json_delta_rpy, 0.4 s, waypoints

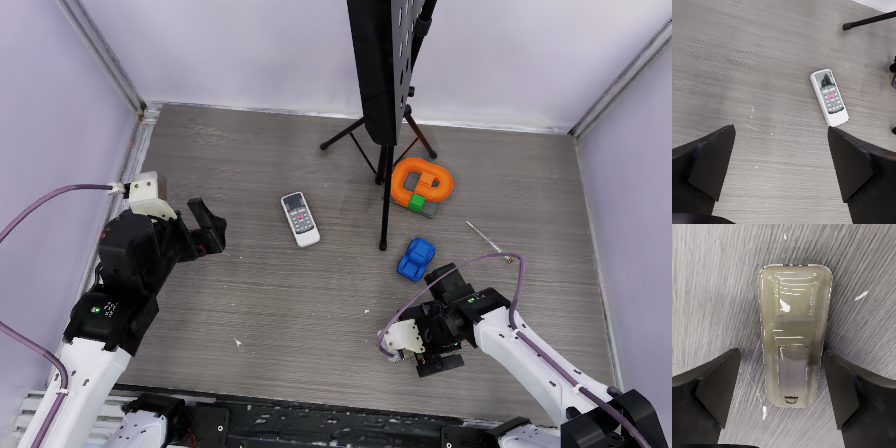R 189 -182 18, -15 32 -94, 94 34 -3, 77. L 335 270 217, 88 -3 -48, 11 -96 26, 87. Camera 61 6 892, 40 2 -92, 7 -100 1

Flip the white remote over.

{"right": {"position": {"x": 27.2, "y": 29.6, "z": 46.2}, "rotation": {"roll": 0.7, "pitch": -2.5, "yaw": -1.7}, "grip": 1.00}, "left": {"position": {"x": 0.1, "y": -0.1, "z": 0.1}}}
